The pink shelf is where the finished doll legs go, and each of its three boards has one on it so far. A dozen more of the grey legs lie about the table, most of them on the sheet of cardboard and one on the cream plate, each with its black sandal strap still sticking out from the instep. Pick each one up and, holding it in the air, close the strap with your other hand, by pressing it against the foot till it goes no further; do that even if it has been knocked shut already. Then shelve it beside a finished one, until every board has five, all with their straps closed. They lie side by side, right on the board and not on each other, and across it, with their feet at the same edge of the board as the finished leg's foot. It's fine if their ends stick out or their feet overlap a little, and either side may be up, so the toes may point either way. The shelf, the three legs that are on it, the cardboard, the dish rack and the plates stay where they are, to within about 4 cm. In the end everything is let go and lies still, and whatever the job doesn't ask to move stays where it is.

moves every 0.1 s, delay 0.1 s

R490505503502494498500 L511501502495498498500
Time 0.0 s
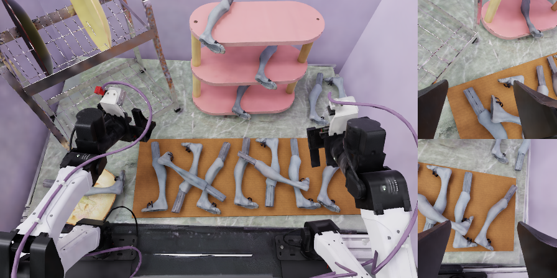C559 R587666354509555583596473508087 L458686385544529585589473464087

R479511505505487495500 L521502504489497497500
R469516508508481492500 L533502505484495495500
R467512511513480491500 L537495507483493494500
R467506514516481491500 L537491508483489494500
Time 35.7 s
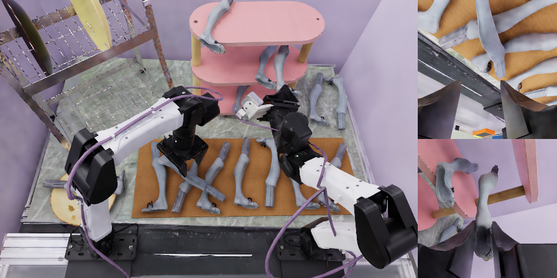C559 R561667402488496599534406500020 L494700351490599497569509572054

R513504529495500504490 L481520526510489513500
R509506524495499504490 L482519526510490513500
R506508520495498504490 L483516525510491512500
R507507519495499503490 L483515525510491512500
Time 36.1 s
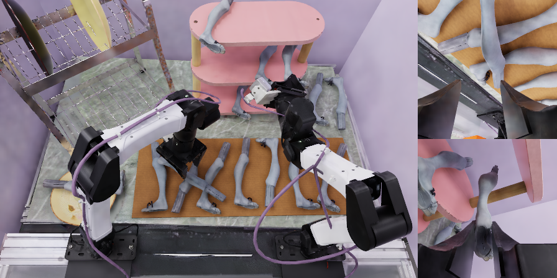C559 R567666411492496600538408500020 L493704352485599495563513577054

R507507517495499503490 L483514524510492511500
R505506513496499503490 L483513523510494511500
R502506511496498502490 L483511523509495511500
R501507510495498502490 L484510523509495511500
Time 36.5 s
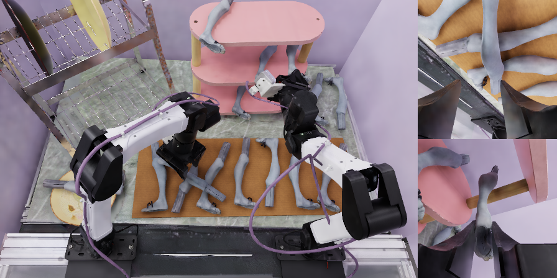C559 R571666416494497600540408499020 L492707352482598495558515580054

R501507510496498502490 L484511523509495510500
R502506509496499502490 L484509522510496510500
R502508509495499502490 L483508522510496510500
R501507507495499502490 L484508522510497510500
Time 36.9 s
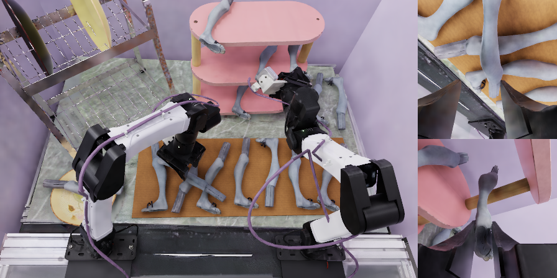C559 R572666418495497600541409499020 L492709352481598494556516582054

R499506505496498502490 L484507522509497509500
R498507503495498501490 L484506522509498509500
R497509502495497501490 L483506522509498509500
R497509502495498501490 L484506521509498509500
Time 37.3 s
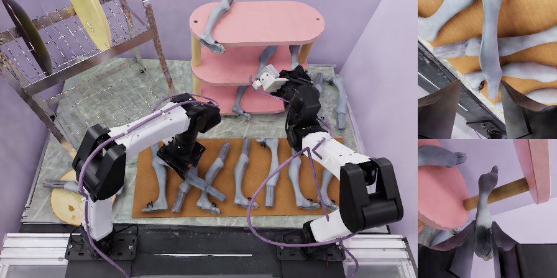C559 R573665419496497600542409499020 L492709353480598494555516582054

R497509502495498501490 L484506521509498509500
R498509502495498500490 L485505519508499509500
R498509501496499500490 L486503517507499508500
R499508501496499500490 L489501513506500506500
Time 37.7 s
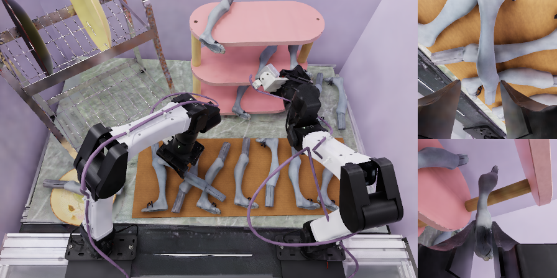C559 R573666420494498600543410501020 L491710355477597497553515583054

R500506500 L492499509505500504500
R500502500 L496498506504501502500
L498498503
R500497500 L500498501
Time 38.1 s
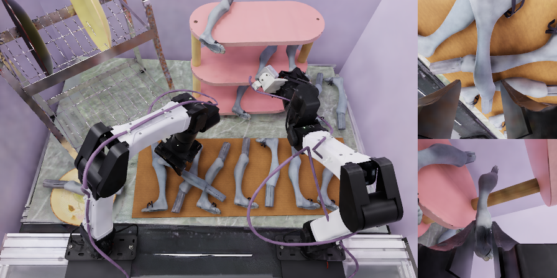C559 R572669420493502600543410505020 L488711358472596501552514584054

R501497500
R501497500 L501498499
R501497500 L501498499
R500497500 L501498499
R500498500 L501498499
R500498500 L501498499
L501498499
L501498499
L501498499
L501498499
L501498499
L501499499
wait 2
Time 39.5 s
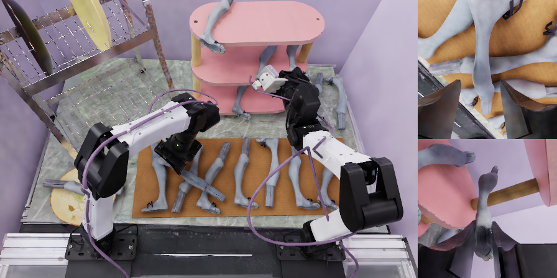C559 R572668420493502600543410504020 L488711358472596502552513584054

hold
hold
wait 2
R499505503503499498490 L498514498
R499509505506499497490 L496525498500501502500
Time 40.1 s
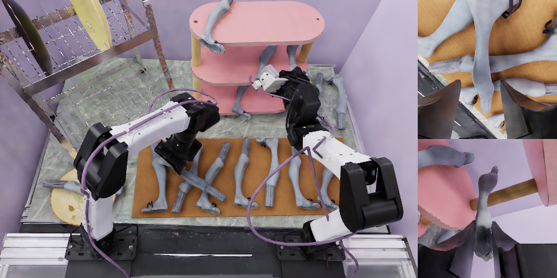C559 R572668420493501600543410504020 L488711358473596502552513584054

R500511505506499497490 L496525498
R501521503502499497490 L499522502
R502527500 L500519505
R502530500497500498490 L499518504
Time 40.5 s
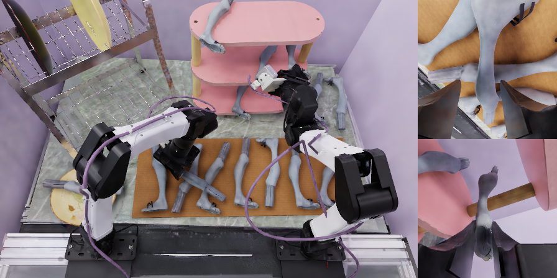C559 R572668423493494600542409498020 L487717356472596501552515584054

R502533499496500498490 L499515504
R501531498495500498490 L499512505
R502528497496500498490 L498511504
R502526497496500498490 L497510503
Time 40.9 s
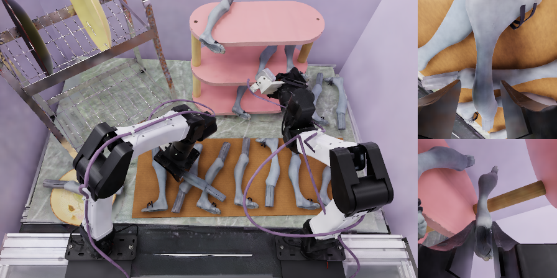C559 R572673424493494600542409498020 L487721356473596502552513584054

R502526497495500498490 L497508503
R502527496494500498490 L497506503
R502528496494500498490 L497505503
R503526495494500498490 L496505503
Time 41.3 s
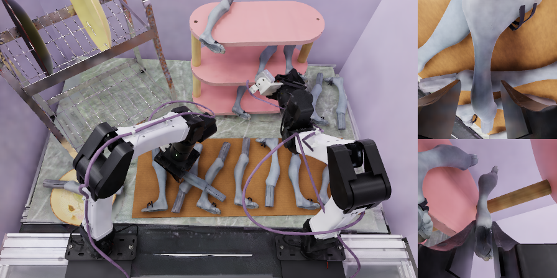C559 R572675424493495600542409498020 L487722356473596502553512584054

R503524495495500498490 L496505502
R503522495495500498490 L496505502
R503520495495500498490 L497505501
R503520495495500498490 L497504501
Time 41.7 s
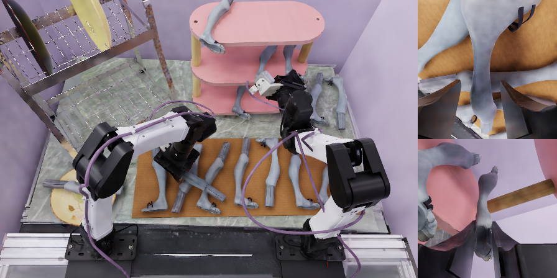C559 R572676425493495600542409499020 L487722357473596503553512584054

R503520495495500498490 L498504501
R502518495495500498490 L498504500
R500512497497499498490 L499502500
R499505499
